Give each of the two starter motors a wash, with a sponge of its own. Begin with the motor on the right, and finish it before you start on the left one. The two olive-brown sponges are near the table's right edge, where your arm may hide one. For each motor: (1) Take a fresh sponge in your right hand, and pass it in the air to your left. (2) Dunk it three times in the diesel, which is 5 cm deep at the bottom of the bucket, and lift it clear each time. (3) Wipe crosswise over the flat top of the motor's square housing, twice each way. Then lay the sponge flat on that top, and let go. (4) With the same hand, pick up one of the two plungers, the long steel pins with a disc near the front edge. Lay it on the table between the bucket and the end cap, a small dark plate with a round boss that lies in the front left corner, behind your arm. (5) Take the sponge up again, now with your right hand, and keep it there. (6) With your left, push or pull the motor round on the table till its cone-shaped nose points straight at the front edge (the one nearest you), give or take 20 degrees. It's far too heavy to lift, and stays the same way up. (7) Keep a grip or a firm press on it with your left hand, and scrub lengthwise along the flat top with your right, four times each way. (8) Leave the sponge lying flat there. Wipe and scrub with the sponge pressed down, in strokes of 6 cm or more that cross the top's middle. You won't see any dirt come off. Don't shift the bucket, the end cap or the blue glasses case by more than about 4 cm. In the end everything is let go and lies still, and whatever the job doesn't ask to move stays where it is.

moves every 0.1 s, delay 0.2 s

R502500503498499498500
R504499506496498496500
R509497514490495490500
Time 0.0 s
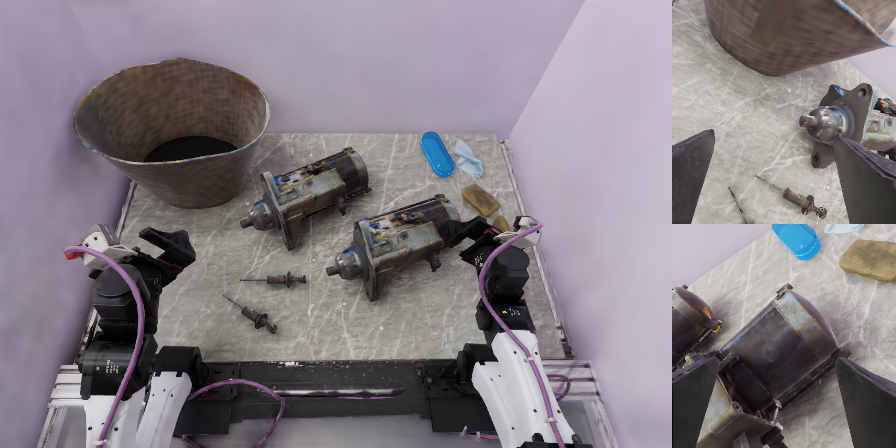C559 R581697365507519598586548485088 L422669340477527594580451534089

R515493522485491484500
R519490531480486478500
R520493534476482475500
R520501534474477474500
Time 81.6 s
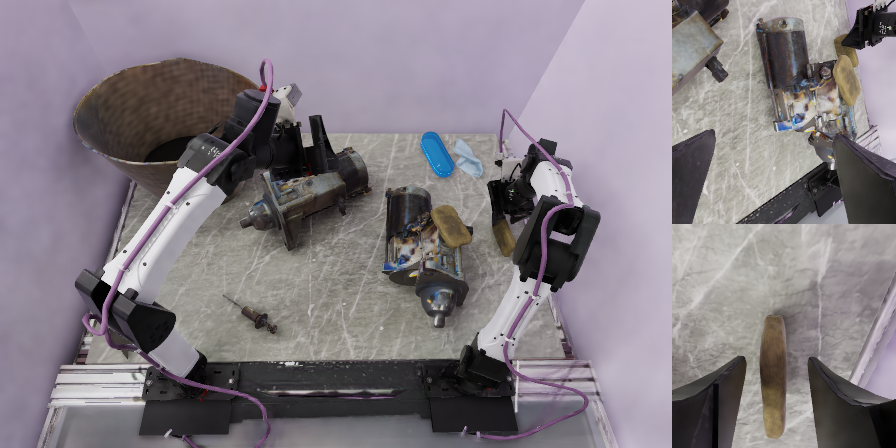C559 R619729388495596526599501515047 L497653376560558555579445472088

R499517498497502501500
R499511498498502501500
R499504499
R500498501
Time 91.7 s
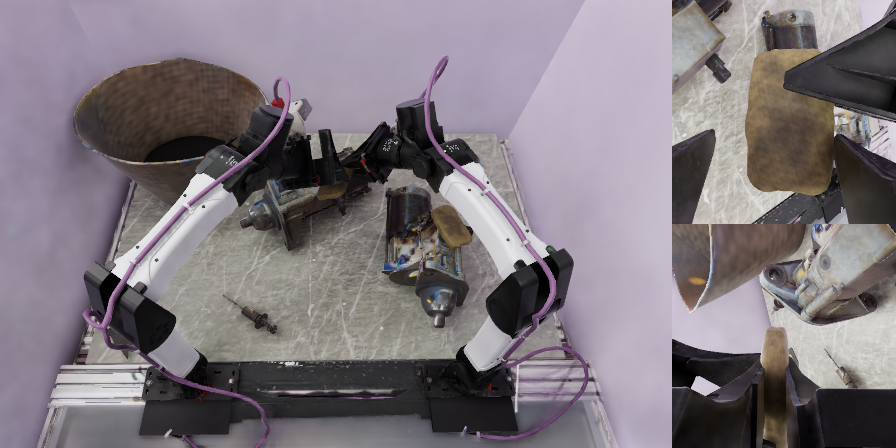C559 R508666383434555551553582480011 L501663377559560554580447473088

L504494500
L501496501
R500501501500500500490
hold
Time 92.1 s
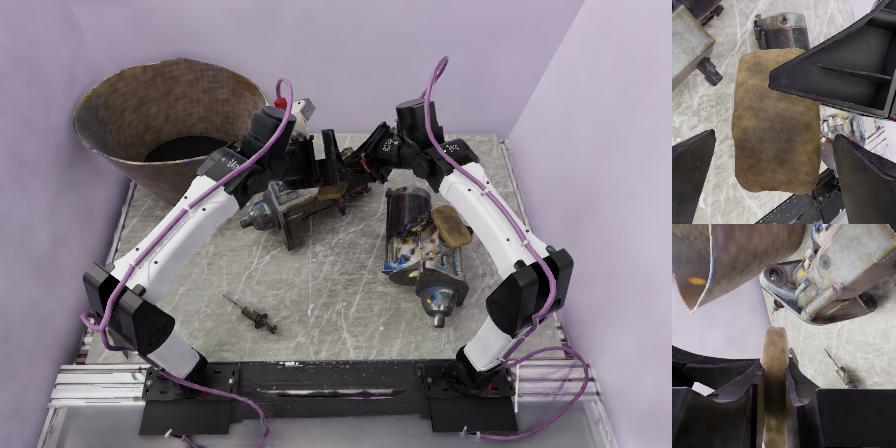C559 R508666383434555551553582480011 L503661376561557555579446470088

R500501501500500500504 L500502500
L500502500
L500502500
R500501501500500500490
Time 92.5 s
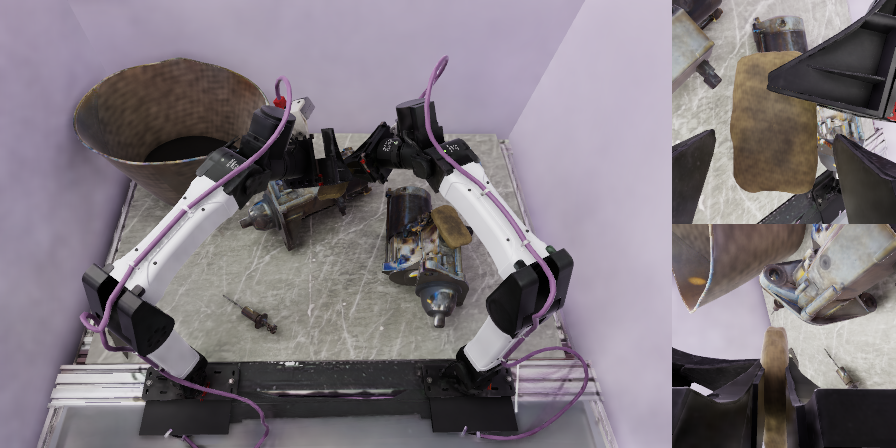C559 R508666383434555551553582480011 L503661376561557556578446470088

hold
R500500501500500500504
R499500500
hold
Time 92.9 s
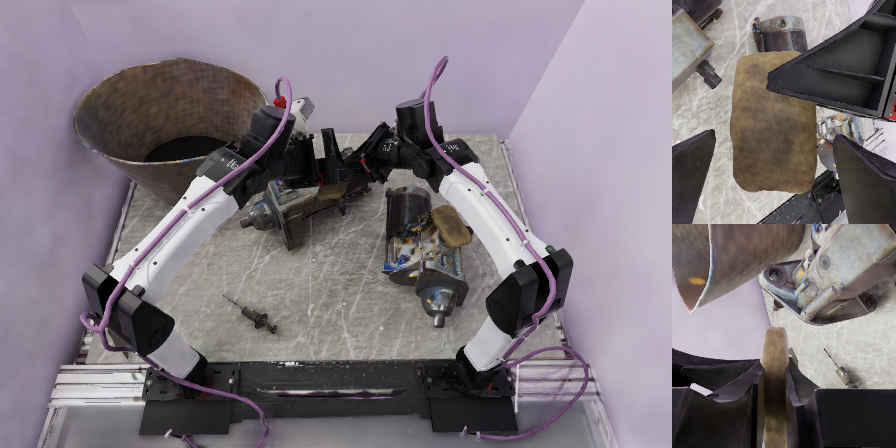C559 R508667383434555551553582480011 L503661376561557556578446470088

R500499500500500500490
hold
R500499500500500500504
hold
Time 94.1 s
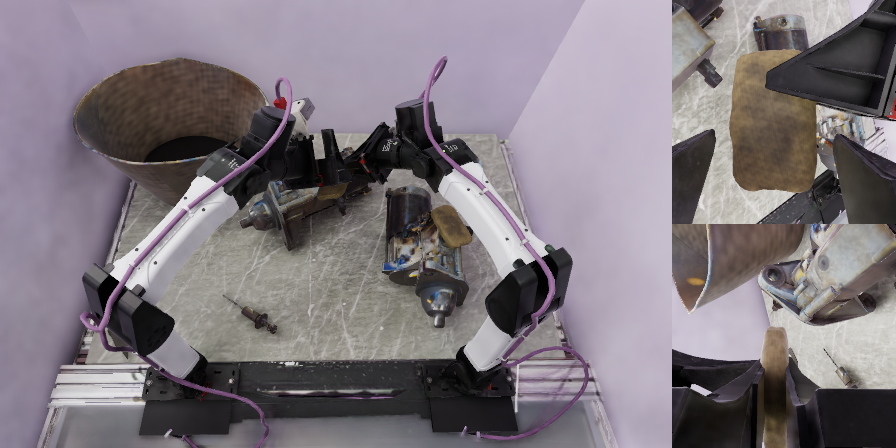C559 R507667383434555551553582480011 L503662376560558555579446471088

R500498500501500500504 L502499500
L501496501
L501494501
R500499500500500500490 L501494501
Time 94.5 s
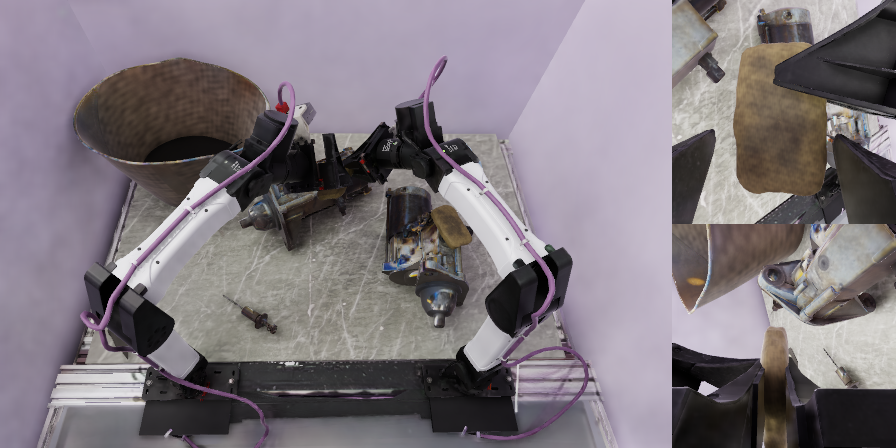C559 R507667383434555551553582480011 L503664376560559554579446471088

L501495500
R500498500500499500504 L500496500
L500496499
L500497499
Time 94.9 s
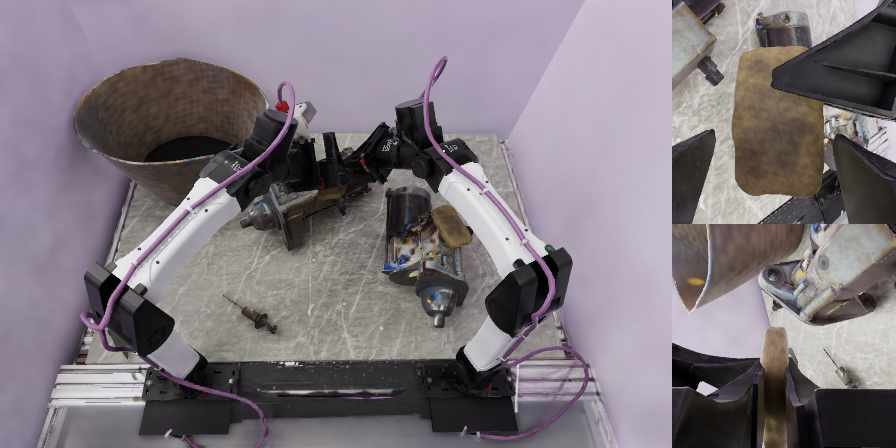C559 R507667383434555551553582480011 L503663376560558555579446471088

R500500500500500500490 L500497499
R500502499 L500498499
R500503499499500500504
R501503499
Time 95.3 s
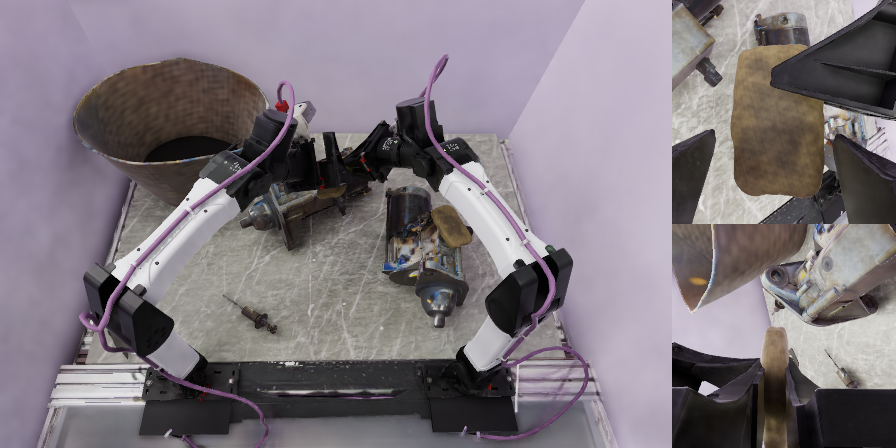C559 R507666384434555552553583481011 L503663376560558555579446470088

R501503499
R500503499499500500490
R500503499
R500503499499500500504
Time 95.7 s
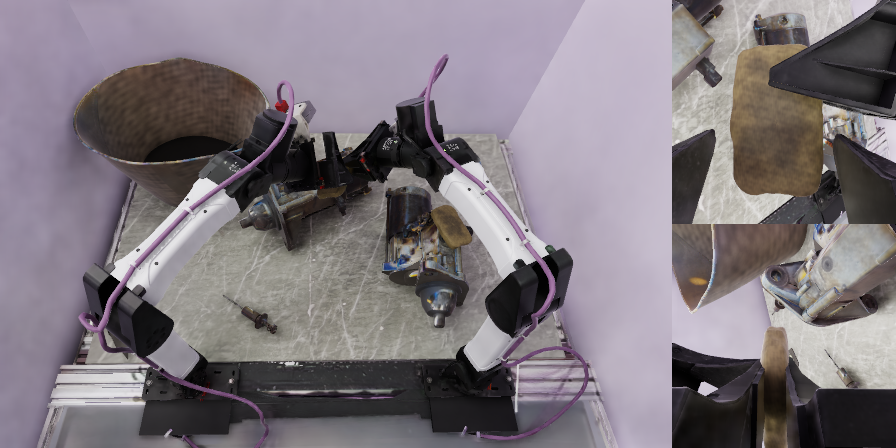C559 R507666384434555552553583481011 L503663376560557555579446470088

R500503499
R500503499
R500502499499500500490
hold
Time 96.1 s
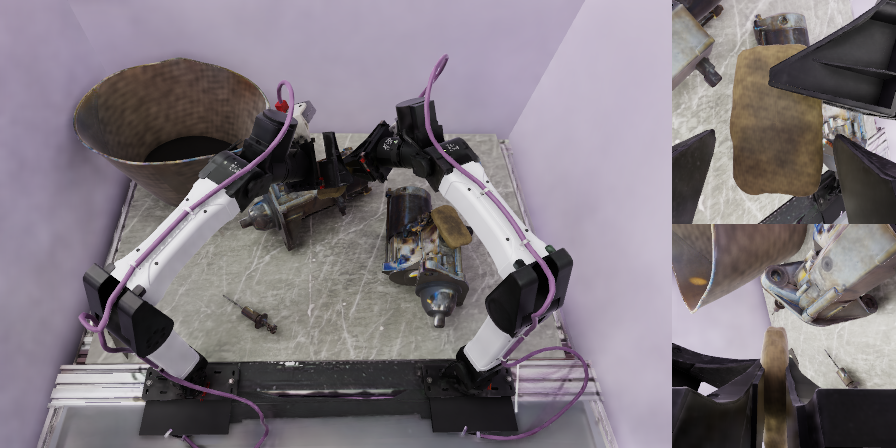C559 R507666384434555552553582480011 L503663376560557555579446470088

R500500500500500500504
hold
L499499500500500500495
R500500500500500500490 L499499500500500500495
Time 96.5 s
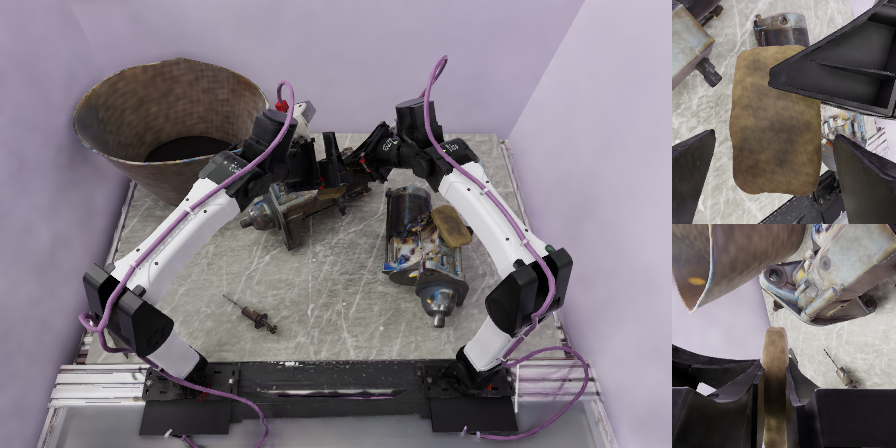C559 R507666384434555551553582480011 L503663376560557555579446470088

L499498500500500500494
R500500500500500500504 L498498500
L498498500500500500460
L499498500500500500460
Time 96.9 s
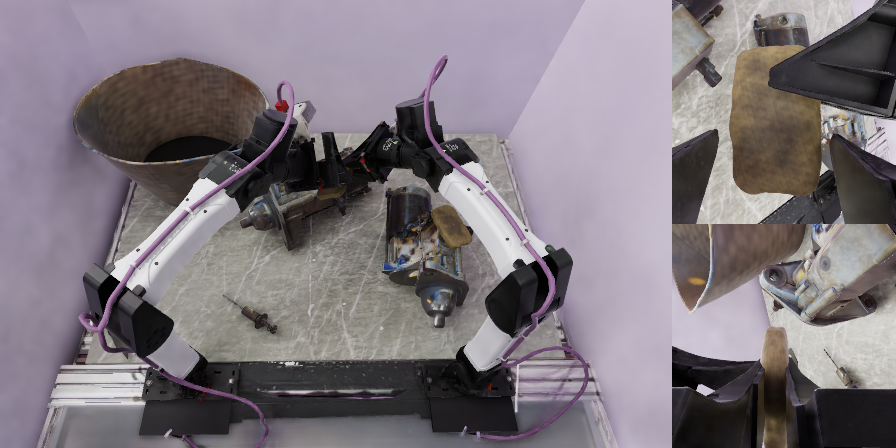C559 R507666384434555551553582480011 L503663376560557555579446470082

R500500500500500500490 L498498500499500500464
L498499501500500501484
R500500500500500500504 L498499501500500501484
L498499501500500501484
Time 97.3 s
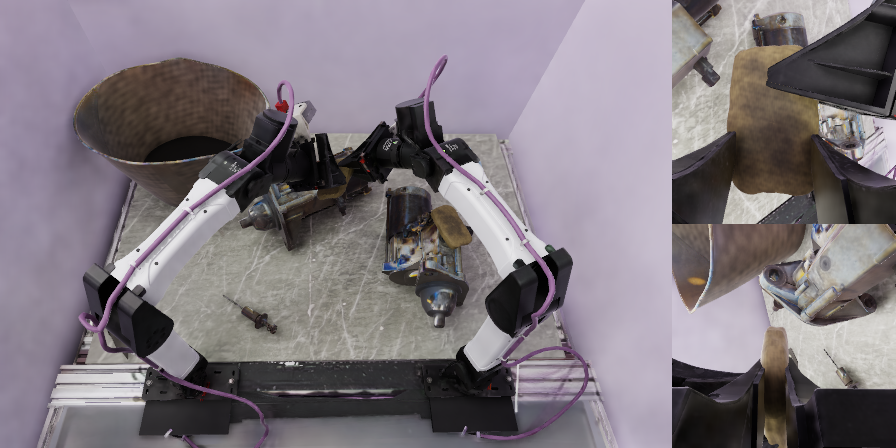C559 R507667383434555551553582480011 L504662376561557555578445470053

R500500500500500500540 L498499501
R500500500500500500540 L498499501
R500500500500500500531
hold
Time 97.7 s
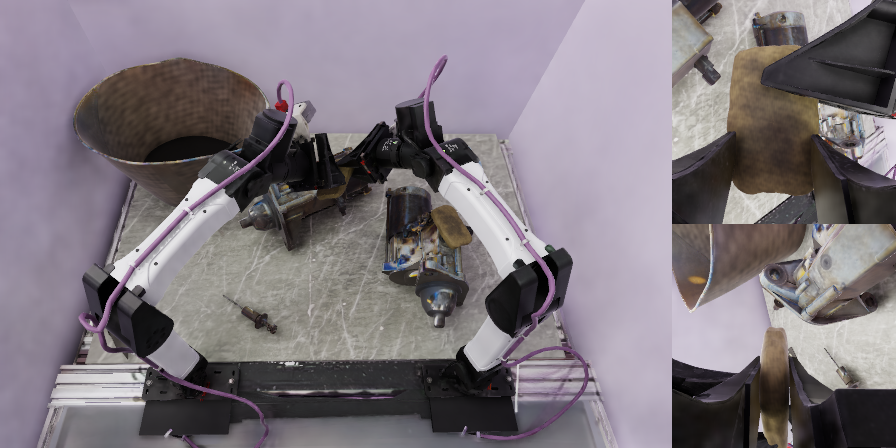C559 R507666383434555551553582480033 L503662375560558555579446471053

L501500502
L501500502
L501500502
R502499499 L498501503
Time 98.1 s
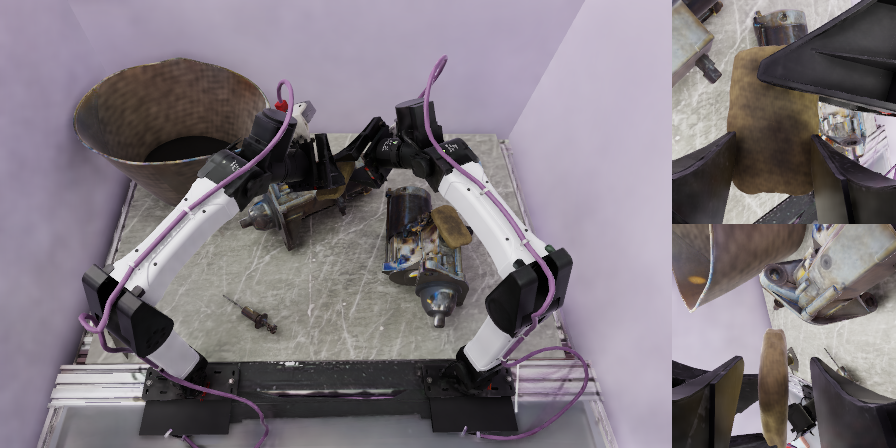C559 R507666383434555551553582480050 L503662375560558555579446470053

R505497497 L495502504
R510492492 L487505507
R515487487 L479508510
R524480481 L469508510
R529473476501499499500 L463509508500500500490
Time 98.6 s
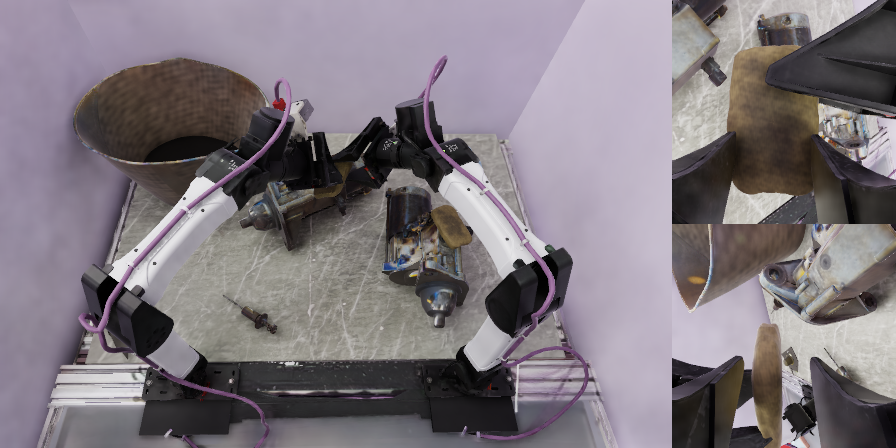C559 R508667383434556551553582479050 L500662377559558556580447471053

R534476482505499493517 L453493500504497503490
R535483491508498487518 L446478492507494506490
R536491508513497478532 L438466486508491510490
R539497521516498471520 L431461485509487513490
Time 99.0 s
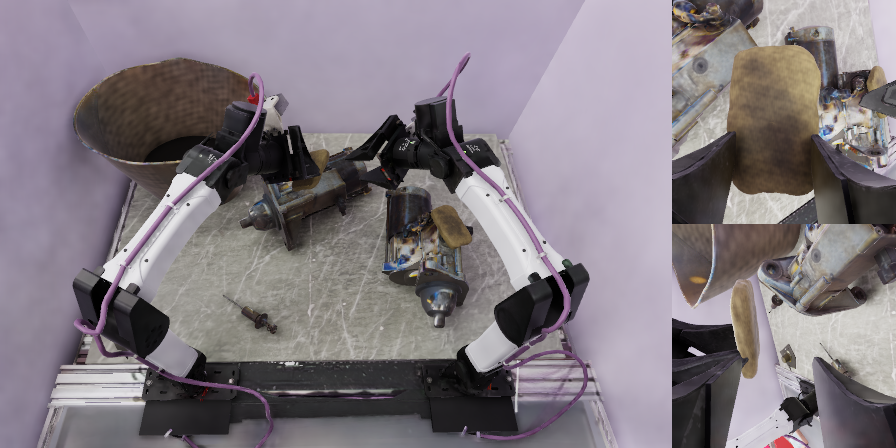C559 R516662380436556553555581480060 L488663382555558559582449474053

R542505530517498465516 L423466499508483517490
R545514535515498461500 L419475510507481519490
R547519535512498458500 L417490524504481520490
R549516535512498457500 L418501534502481521490
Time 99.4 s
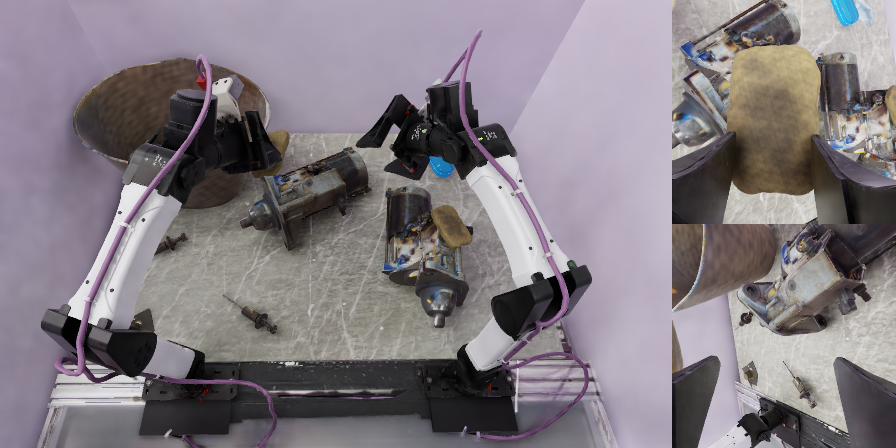C559 R526659387450561561575566495087 L465646380538554575590462481053

R548512533511497457500 L423512546500482520490
R549510531509497457500 L427518552499483520490
R542507524507498464500 L433522558498485518490
R536506518504499471500 L436520563500486517490
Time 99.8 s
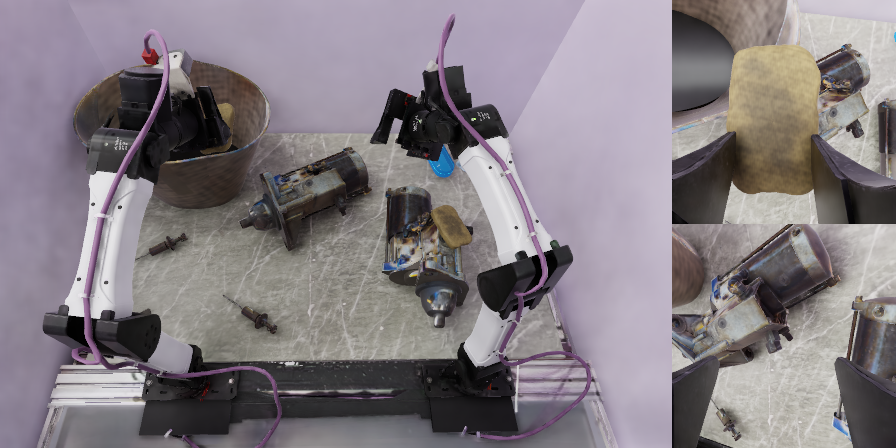C559 R536663397469568567592539503087 L444643390516554583597477497053

R526505508502500481500 L442522564500487515490
R518500504501501488500 L446526564500488513490
R513498501501501493500 L454535555497490510490
R510497500500501495500 L460541549494492508490
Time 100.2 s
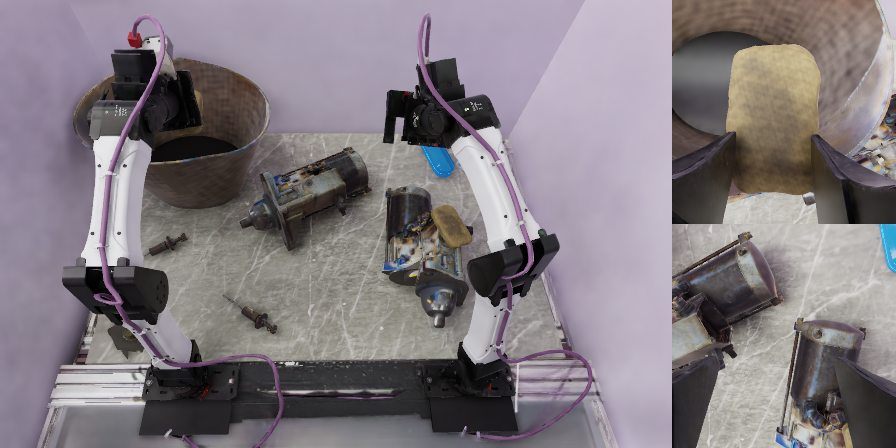C559 R544666402484570569599514508087 L423652411493558581599494512053

R508497501500501496500 L470552536490494504490
R508497501501502497500 L477559528486496502490
R507498501500502498500 L484569516482498499490
R505501500 L488573510480499497490
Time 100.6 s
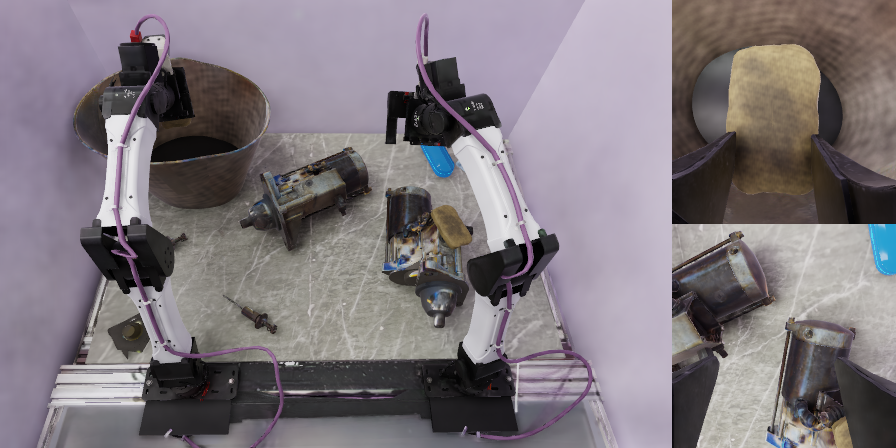C559 R546665402486570570599511508087 L414666424485564576598501518053

R502501499 L492575501478499496490
L495574495477499495490
L499571490478500495490
L501568486479500495490
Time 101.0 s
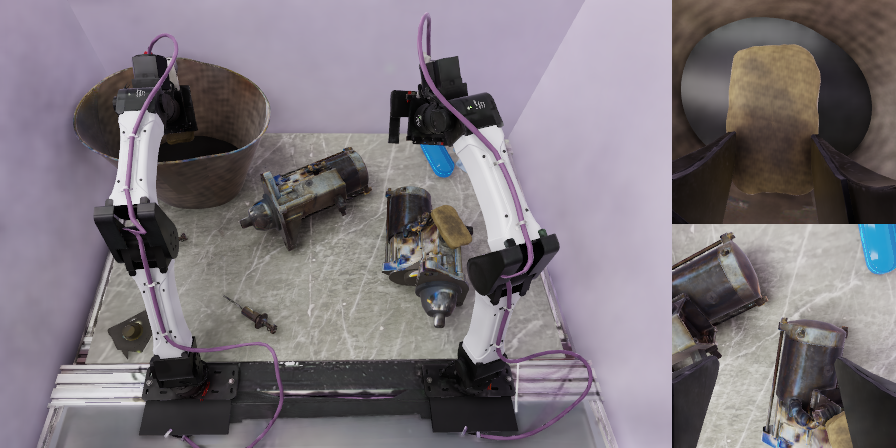C559 R547665402489571569599510506087 L410687428485577562598504520053

L503563483480500495490
L503563481481500495490
L503565478481500494490
L503567475481499494490
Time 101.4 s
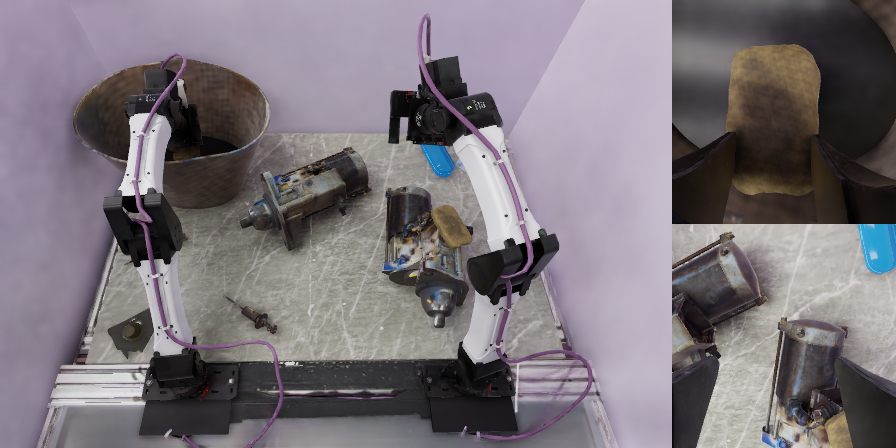C559 R547665402489571569599510506087 L410701427487585551598504519053

L503561477484499495490
L503554480486499496490
L503542486490499496490
L502533490493499496490
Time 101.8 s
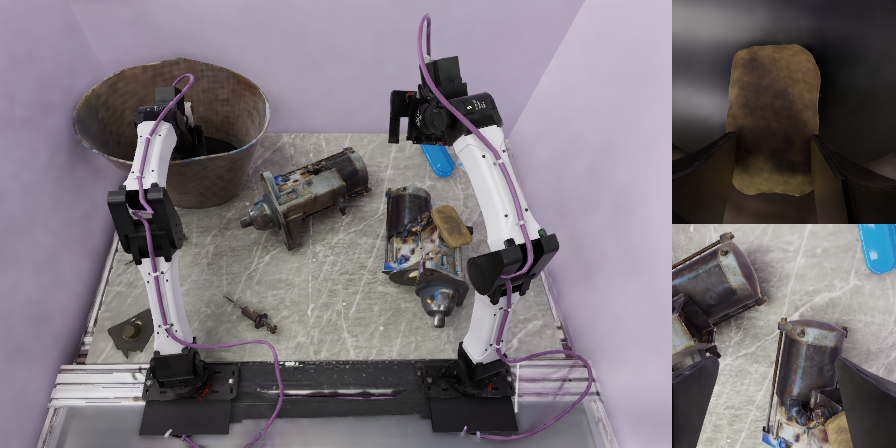C559 R547665402489571569599510506087 L411716421489592537598505518053

L502526492494499497490
L502522492495499497490
L501519493495499497490
L501519492495499497490
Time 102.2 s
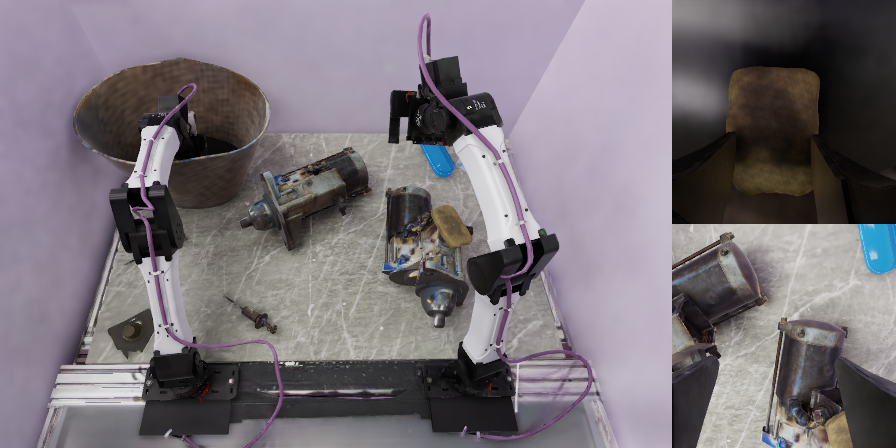C559 R547665402489571569599510506087 L411719420490593535598504518053

L502519492495499497490
L501519491495499497490
L501517492495499498490
L501513494496499498490
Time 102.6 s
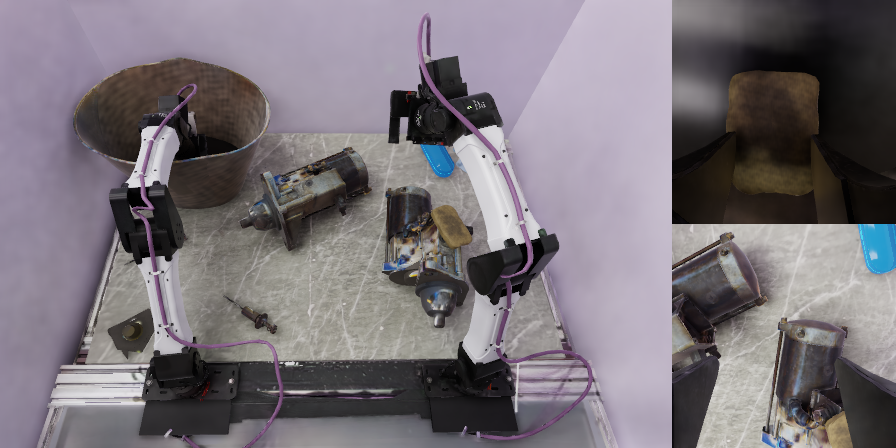C559 R547665402489571569599510506087 L411720420490593535598504518053

L501506498
L501501498
L501498499
L501497499
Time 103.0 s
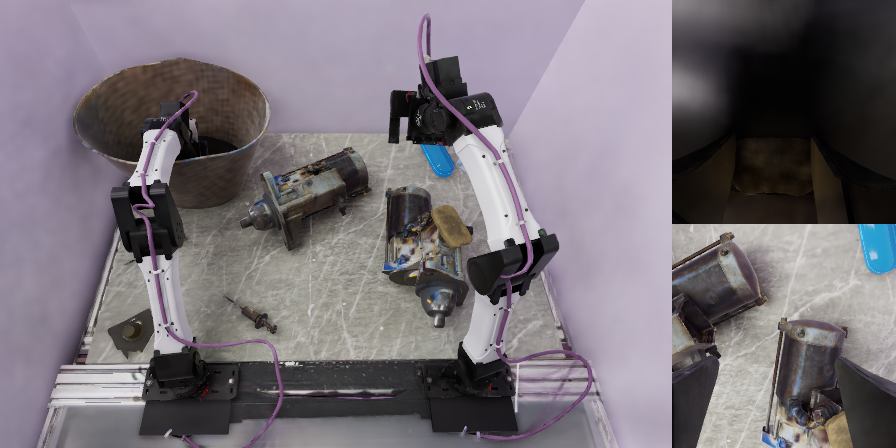C559 R547665402489571569599510506087 L411725419492595531598503518053

L500497499
L500497499
L500497499
L500497499
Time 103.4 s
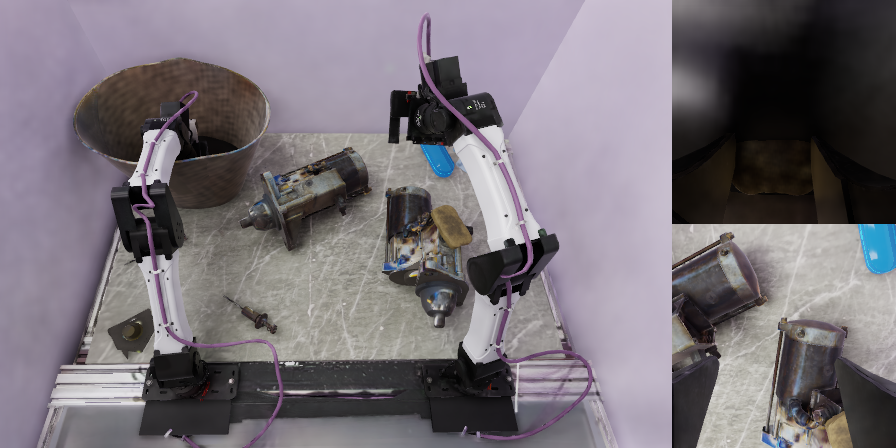C559 R547665402489571569599510506087 L411725419492595531598502518053

L500497499
L500497499
L500497499
L500497499
L500497500
L500497500
L500497500
L500497501
L500497501
L499489504503500501490
L499480507505500501490
L498463512508500502490
L497446518512500503490
L496440521514500503490
L497446518513500503490
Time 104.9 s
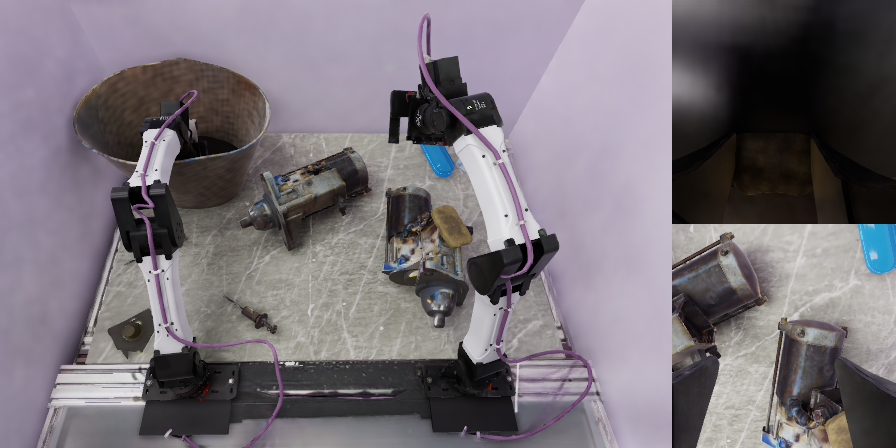C559 R547665402489571569599510506087 L411723419492595532598502518053

L499473506506500502490
L500496498500500501490
L501520490495500500490
L502537485492500499490
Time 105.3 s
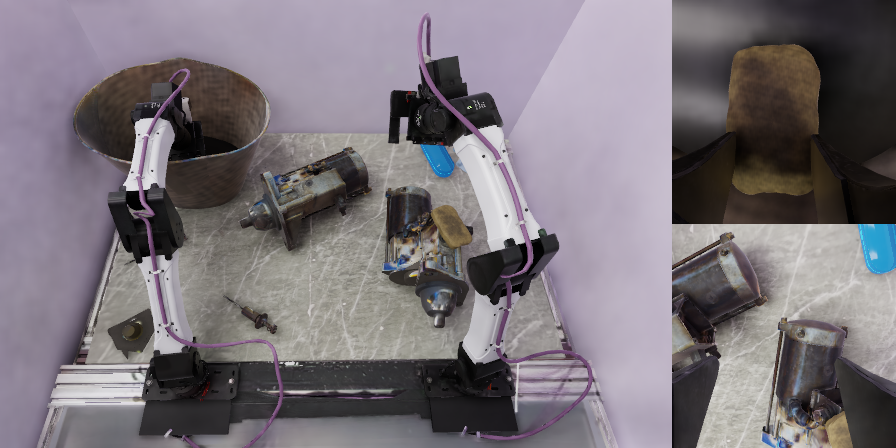C559 R547665402489571569599510506087 L411711424491591541598502519052

L502540486491500499490
L501531493495500500490
L499514504
L499510506
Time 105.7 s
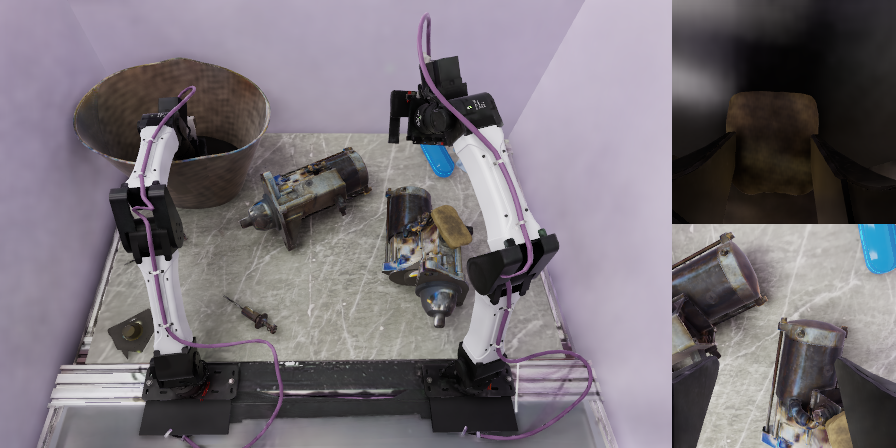C559 R547665402489571569599510506087 L412721417492595530598503518052

L499498509504500501490
L498487512506500501490
L497470517510500502490
L496453522513500503490
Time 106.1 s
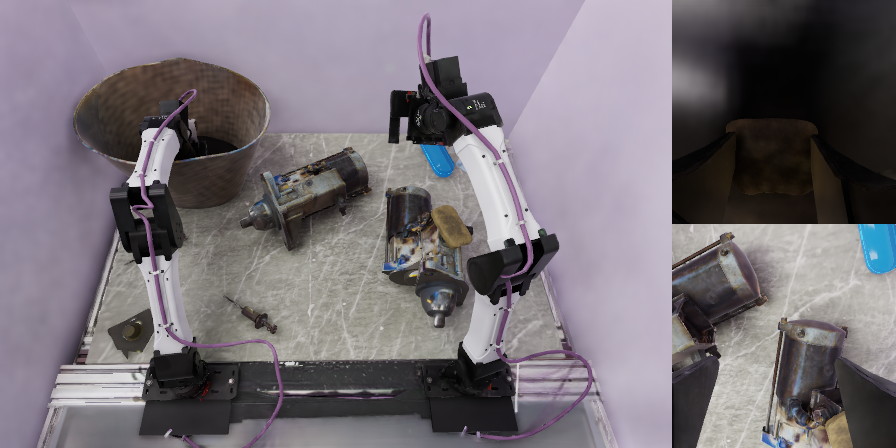C559 R547665402489571569599510506087 L412723417492595529598503518052

L496446524514500503490
L496448521513500503490
L498476508506500502490
L500503497499500501490
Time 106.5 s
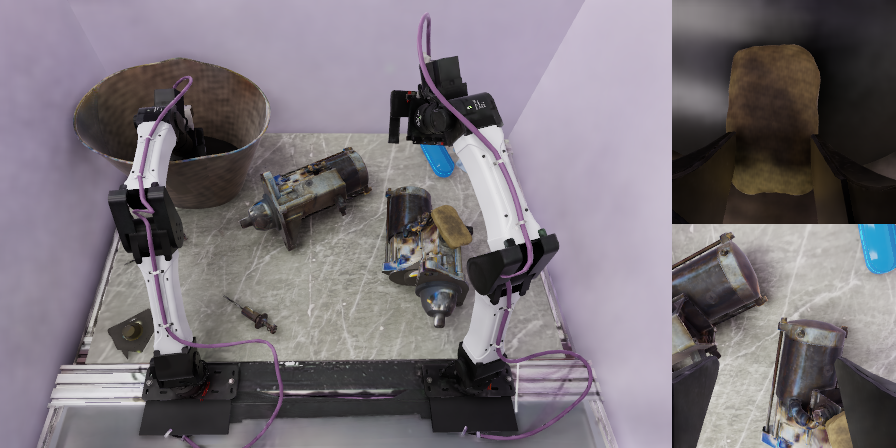C559 R547665402489571569599510506087 L411711423491591541598502519052

L501528489493500500490
L502542485491500499490
L501539489493500500490
L501532495496500500490
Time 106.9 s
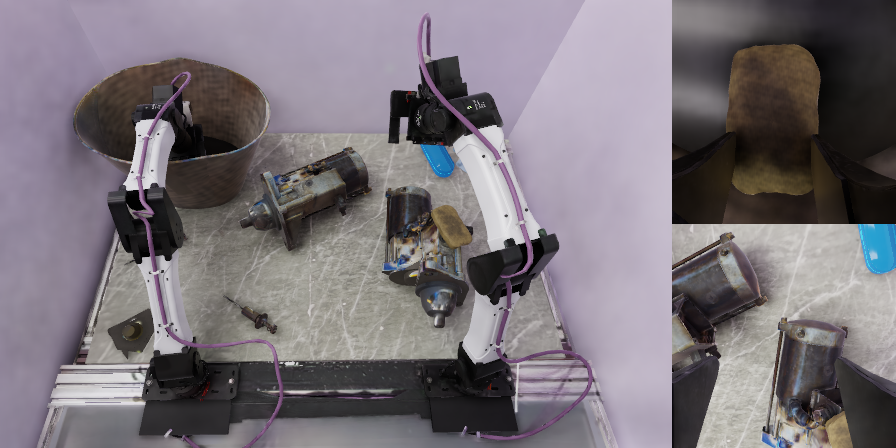C559 R547665402489571569599510506087 L411717420491594534598502518053

L499514504
L499506508
L499499509504500501490
L499494509504500501490
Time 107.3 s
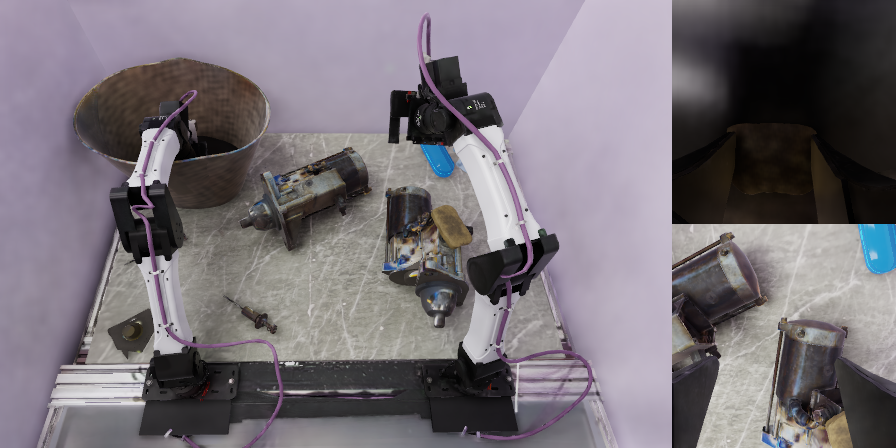C559 R547665402489571569599510506087 L412724417492595529598503518053

L498481512506500502490
L497468516509500502490
L496450521514500503490
L496438523517500504490
